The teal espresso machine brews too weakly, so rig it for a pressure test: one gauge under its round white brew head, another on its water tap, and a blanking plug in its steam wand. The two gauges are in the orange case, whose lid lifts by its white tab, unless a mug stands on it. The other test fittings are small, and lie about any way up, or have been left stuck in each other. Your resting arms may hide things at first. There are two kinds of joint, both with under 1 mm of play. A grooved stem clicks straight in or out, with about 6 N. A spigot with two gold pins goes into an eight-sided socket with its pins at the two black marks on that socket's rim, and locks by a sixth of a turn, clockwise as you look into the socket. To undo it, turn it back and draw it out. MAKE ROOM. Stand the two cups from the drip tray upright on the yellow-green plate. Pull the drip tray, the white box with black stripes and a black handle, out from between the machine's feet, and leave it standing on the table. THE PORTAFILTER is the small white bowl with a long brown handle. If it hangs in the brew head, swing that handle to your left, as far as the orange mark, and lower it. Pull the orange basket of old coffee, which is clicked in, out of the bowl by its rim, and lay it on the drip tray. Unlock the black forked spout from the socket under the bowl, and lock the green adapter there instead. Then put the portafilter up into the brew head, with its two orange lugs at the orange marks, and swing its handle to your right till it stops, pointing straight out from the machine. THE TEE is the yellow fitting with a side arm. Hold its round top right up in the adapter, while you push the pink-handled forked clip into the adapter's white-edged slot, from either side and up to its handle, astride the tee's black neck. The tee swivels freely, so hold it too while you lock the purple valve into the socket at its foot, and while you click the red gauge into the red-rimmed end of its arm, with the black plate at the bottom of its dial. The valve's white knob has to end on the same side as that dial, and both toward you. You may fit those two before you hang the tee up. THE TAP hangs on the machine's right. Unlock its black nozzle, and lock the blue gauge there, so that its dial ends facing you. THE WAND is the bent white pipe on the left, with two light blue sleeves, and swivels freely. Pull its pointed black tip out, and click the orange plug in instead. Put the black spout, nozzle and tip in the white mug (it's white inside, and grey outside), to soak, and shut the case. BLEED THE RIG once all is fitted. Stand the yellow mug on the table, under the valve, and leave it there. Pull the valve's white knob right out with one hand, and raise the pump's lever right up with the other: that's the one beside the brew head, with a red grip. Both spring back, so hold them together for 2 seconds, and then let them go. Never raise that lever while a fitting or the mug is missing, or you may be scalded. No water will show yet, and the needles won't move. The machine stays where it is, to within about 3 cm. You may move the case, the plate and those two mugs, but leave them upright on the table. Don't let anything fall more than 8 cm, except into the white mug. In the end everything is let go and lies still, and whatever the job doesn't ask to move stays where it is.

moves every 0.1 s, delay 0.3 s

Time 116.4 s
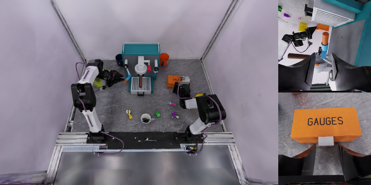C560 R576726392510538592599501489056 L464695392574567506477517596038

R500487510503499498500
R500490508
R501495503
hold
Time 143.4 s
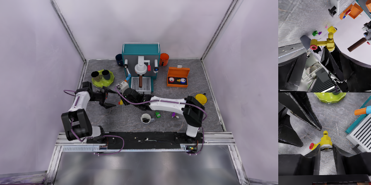C560 R467700357439551561571500571030 L455701352577558526523436573083

L511512501496499503500
L511512501496499503500
L509509504497499504500
L505509506498498505500
L506511506499498505500
L507512505499499505500
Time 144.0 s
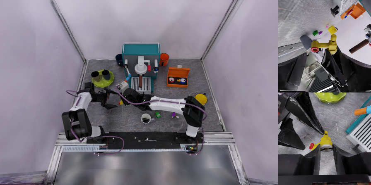C560 R467700356439551561571500571030 L457703352578558524523438575083

L507512505499499505500
L506511506500498504500
L506511506500498504500
L506511506499498504500
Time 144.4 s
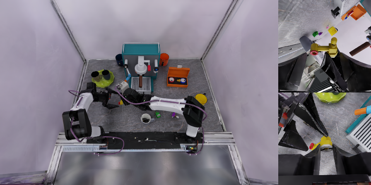C560 R467700356439551561571500571030 L459705353577559524523439576083

L504509506500498504500
L502507506500499504500
L500507504500498504500
L500505504500499505500
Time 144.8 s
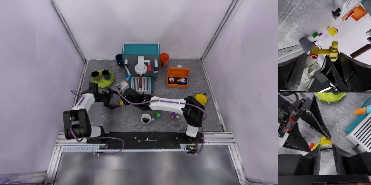C560 R467700356439551561571500571030 L462707353577559524523439576083

L500505503500499505500
L500504502500499504500
L499503503500499504500
L499502503
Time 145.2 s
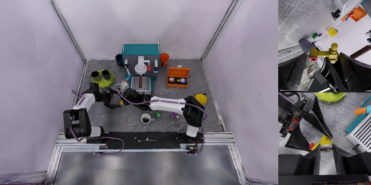C560 R467700356439551561571500571030 L462707354577559524523440576083

hold
hold
L500498501
L500497501
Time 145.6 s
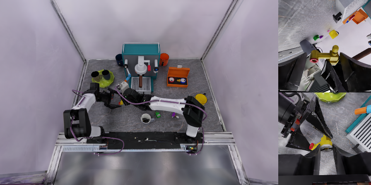C560 R467700356440551561571500571030 L462709354574562524524441577083

L500497501
L500497501
L500497501
L500497501
L500497501
L500497501
L500498500
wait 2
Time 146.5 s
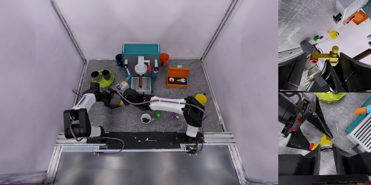C560 R467700356440551561571500571030 L462709354574563525524441577083

hold
L501499499500500499460
L500499499500500499460
L500499499500500499460
L500500499500500499460
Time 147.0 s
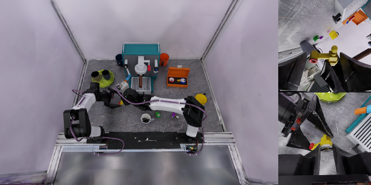C560 R467700356440551561571500571030 L462709355574563525524441577078

L501500498500501499460
L501500498500501499460
L501500498
L501500498
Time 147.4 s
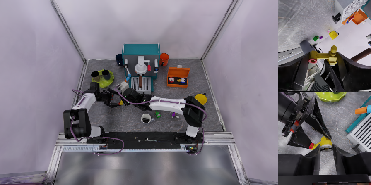C560 R467700356439552561571500571030 L462708355574563525524441577068

L501500498
L501500498
L501500498
L501500498
L501500498
L501500498
L501500498
L501500498
L501500498
L501500498
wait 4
R500499500501501500524
R500499500501501500524
R500499501501501500523
L498501502
R498500499 L497502504499497503490
R498500499 L497503504499497503490
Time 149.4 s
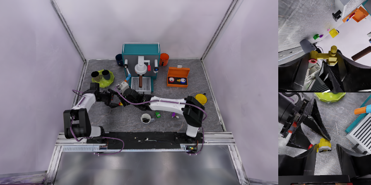C560 R468700357440551561571499570052 L462708354576560524525439575068

R498500498 L498503504499497503490
R498500498 L497503504499497503490
R498500499 L497503504499497503490
R498500499 L498502504500498503490
R498500499 L498501503
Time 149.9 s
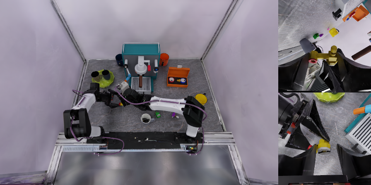C560 R468700357440551562572499570053 L462708354576560524524440576068

L499500503
L500499502
L500499502
L500498502
